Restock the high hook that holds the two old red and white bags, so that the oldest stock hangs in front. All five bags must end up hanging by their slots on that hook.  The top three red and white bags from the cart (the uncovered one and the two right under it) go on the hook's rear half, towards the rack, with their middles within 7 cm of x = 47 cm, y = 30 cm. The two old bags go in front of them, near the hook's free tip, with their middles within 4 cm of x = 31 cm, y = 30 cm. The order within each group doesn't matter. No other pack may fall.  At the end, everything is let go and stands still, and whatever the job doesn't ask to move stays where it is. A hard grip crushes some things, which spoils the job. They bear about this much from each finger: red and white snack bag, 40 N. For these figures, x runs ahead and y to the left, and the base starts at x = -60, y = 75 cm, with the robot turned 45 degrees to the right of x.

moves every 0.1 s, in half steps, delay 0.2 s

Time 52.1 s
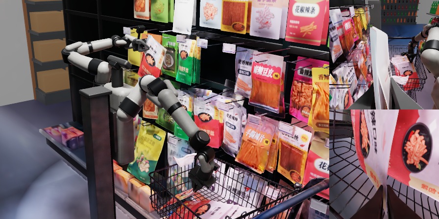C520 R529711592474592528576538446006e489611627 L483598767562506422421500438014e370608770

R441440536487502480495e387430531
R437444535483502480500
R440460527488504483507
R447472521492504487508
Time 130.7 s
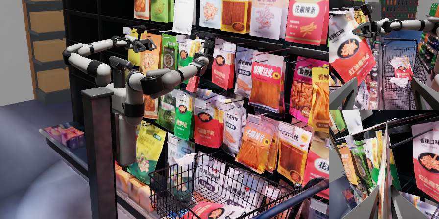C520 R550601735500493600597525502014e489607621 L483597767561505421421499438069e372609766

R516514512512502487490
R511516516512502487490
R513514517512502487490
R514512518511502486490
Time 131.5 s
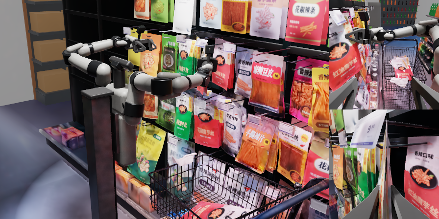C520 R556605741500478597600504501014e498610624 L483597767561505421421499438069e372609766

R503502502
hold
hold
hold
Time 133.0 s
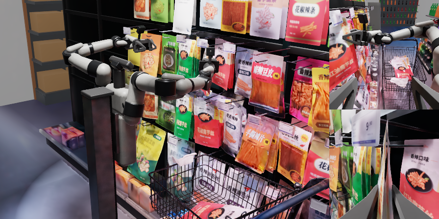C520 R558605741500474597600501500032e501611625 L483597767561505421421499438069e372609766

R502506501
R502504501
hold
R500506490
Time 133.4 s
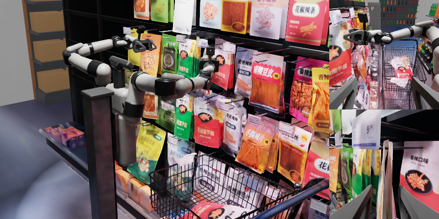C520 R558605741501474597600501500033e501611625 L483597767561505421421499438069e372609766

R499508477
R499514447
R495518426
R473516408
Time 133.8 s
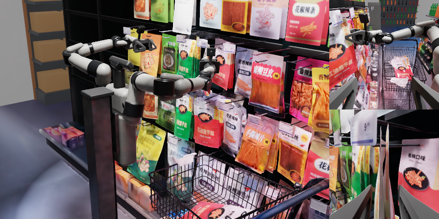C520 R558607737501475597600503500033e496610624 L483597767561505421421499438069e372609766

R451510401
R432500407
R427494414
R440492440
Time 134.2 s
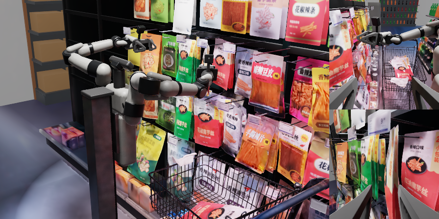C520 R551611719501476597600504500033e480608619 L483597767561505421421499438069e372609766

R461492461
R479498485e476512492
R487502498e493510492
R494496501
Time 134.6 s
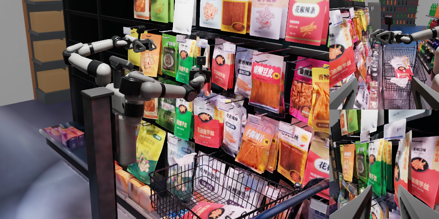C520 R542610710502474597600503499033e466608617 L483597767561505421421499438069e372609766

R499496502
hold
hold
hold
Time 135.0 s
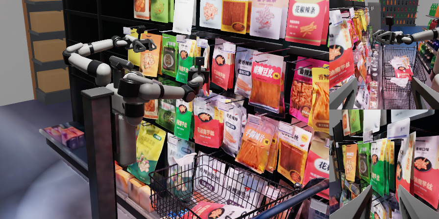C520 R542610710501474596600503499033e465609616 L483597767561505421421499438069e372609766

hold
hold
hold
hold
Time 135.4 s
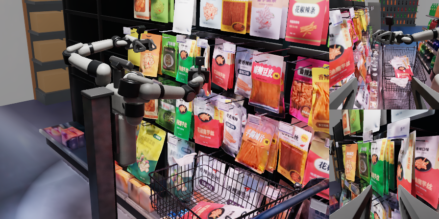C520 R542610710501474597600503499033e465609616 L483597767561505421421499438069e372609766

hold
hold
hold
hold
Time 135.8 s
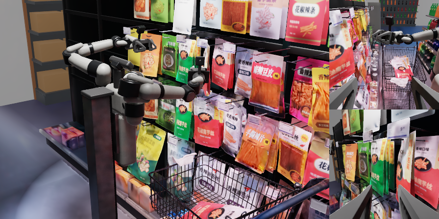C520 R542610710501474597600503499033e465609616 L483597767561505421421499438069e372609766

hold
hold
hold
hold
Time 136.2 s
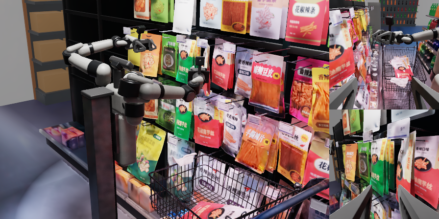C520 R542610710501474597600503499033e465609616 L483597767561505421421499438069e372609766

done
